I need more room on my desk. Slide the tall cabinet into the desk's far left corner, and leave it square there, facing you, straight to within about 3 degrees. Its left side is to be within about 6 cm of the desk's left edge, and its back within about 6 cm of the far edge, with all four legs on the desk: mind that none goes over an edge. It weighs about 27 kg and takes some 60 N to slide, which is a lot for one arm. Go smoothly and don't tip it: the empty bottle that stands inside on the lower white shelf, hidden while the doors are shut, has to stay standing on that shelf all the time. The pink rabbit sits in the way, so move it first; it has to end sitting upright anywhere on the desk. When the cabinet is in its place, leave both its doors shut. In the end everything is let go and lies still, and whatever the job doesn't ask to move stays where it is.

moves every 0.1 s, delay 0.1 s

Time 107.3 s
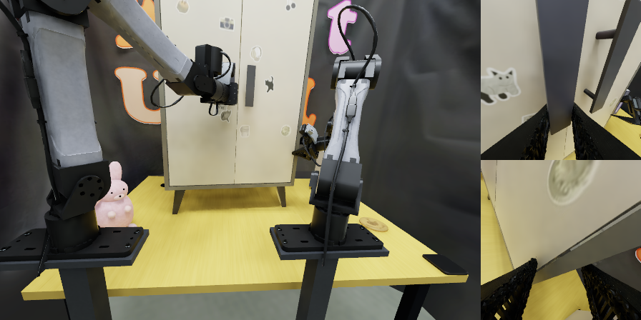C515 R558535458427531561535440572067 L488486434527505596596499473029

R481488499504493501500 L459495509501484500490
R464477500510488501500 L427491514502471499490
R450467498515483502500 L399489514503460499490
R436458497519478502500 L372486514504450499490
R428453494521475503500 L356485511504443499490
R420447493524472503500 L340484508504437499490
R417445492525471503500 L334483507504435499490
R413443491526470503500 L327483505504433499490
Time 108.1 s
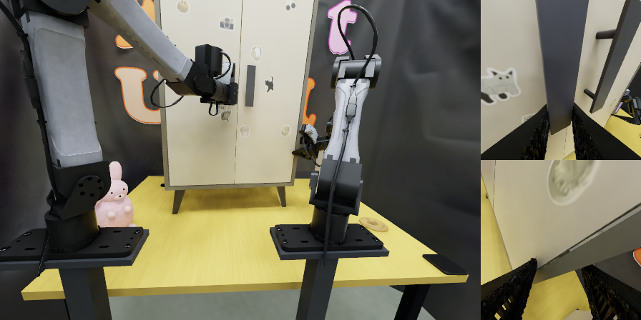C515 R558535458428530562535439571067 L487486434527505596596499473029

R412443492526470502500 L326483505505432499490
R412443492526471502500 L324483504505431499490
R413443492526471502500 L323483504505431499490
R412443493526471501500 L321483504505430499490
R412442493525470501500 L322483504505430499490
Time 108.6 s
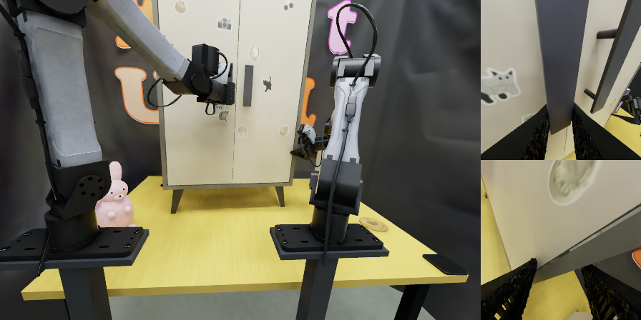C515 R556535458428529563536438570067 L485486434528506596596499472029

R412442493525471501500 L322483504505430499490
R413442493525471501500 L322483503505430499490
R414442493525472501500 L323483503505430499490
R500500500500500500500 L500500500500500500490
R500500500500500500500 L500500500
